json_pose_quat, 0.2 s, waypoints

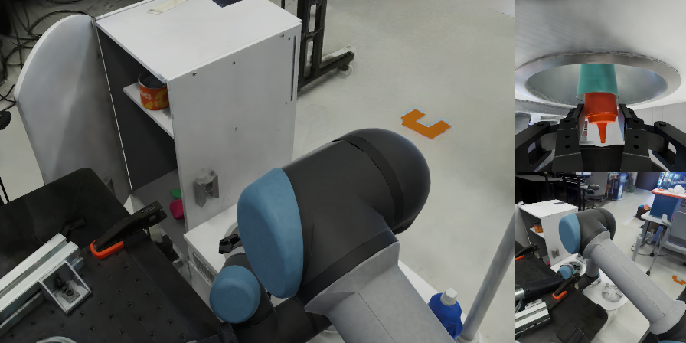R 693 -12 31, 59 -59 -54, 71 70 0, 36. Camera 118 403 914, 58 -41 -70, -58 -81 0
{"arm": {"position": [0.693, -0.012, 0.031], "rotation": [0.441, 0.339, 0.811, -0.182], "gripper": 0.036}}

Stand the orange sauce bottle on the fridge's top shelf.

{"arm": {"position": [0.691, -0.012, 0.027], "rotation": [0.438, 0.337, 0.813, -0.184], "gripper": 0.000}}
